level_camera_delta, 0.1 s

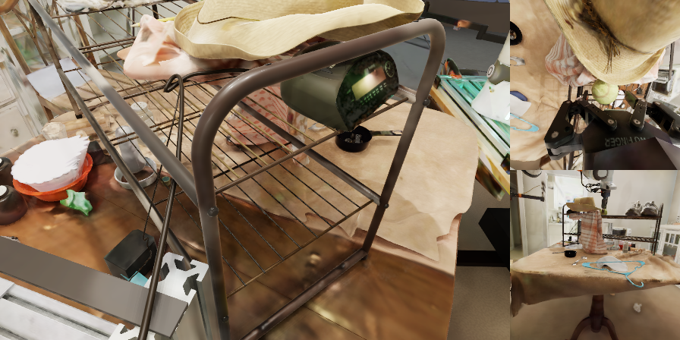R -67 141 614, -21 91 -35, -64 -40 -66, 82. Camera 496, 0 64 77, 100 0 0

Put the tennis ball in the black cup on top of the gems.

R497515494500501502501
